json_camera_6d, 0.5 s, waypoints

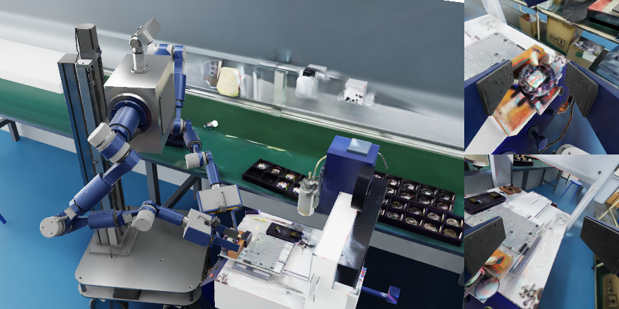R 9 289 1611, 92 37 13, 1 29 -96, 86. L -16 286 1733, 24 90 -36, -96 16 -23, 59. Camera 1296, 0 -83 -56
{"right": {"position": [0.009, 0.289, 1.611], "rotation": [0.395, -0.880, -0.262, 0.014, 0.291, -0.957], "gripper": 0.086}, "left": {"position": [-0.016, 0.286, 1.733], "rotation": [0.148, -0.400, -0.904, -0.960, 0.162, -0.229], "gripper": 0.059}}

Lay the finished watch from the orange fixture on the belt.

{"right": {"position": [0.009, 0.289, 1.611], "rotation": [0.396, -0.880, -0.262, 0.014, 0.291, -0.956], "gripper": 0.086}, "left": {"position": [-0.013, 0.296, 1.734], "rotation": [0.147, -0.404, -0.903, -0.959, 0.164, -0.230], "gripper": 0.058}}
